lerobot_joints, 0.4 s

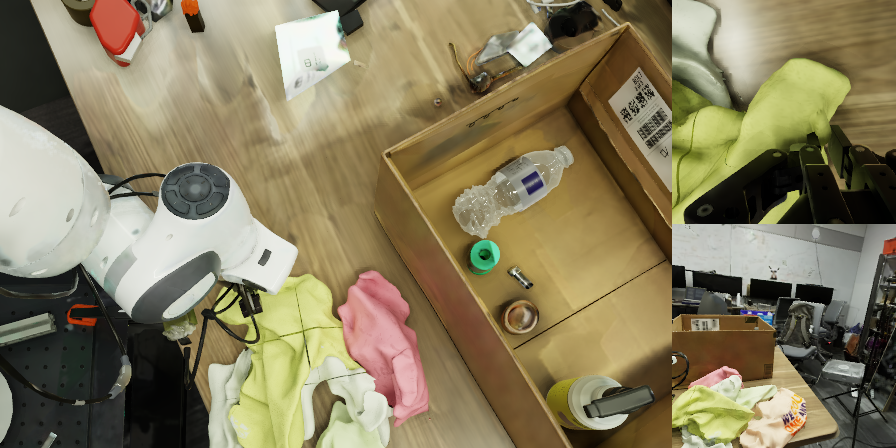R joints 44 25 -16 -149 -15 172 25, 369 179 37, 4 -13 -99, -31 94 -13, 11. Camera 494 0 1089, 0 25 -97, 100 -1 0
{"j1.pos": 43.9, "j2.pos": 25.2, "j3.pos": -16.1, "j4.pos": -149.4, "j5.pos": -15.3, "j6.pos": 171.9, "j7.pos": 25.1, "grip.pos": 13}

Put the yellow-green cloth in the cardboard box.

{"j1.pos": 37.5, "j2.pos": 6.2, "j3.pos": -14.8, "j4.pos": -154.4, "j5.pos": -12.4, "j6.pos": 159.4, "j7.pos": 15.6, "grip.pos": 0}
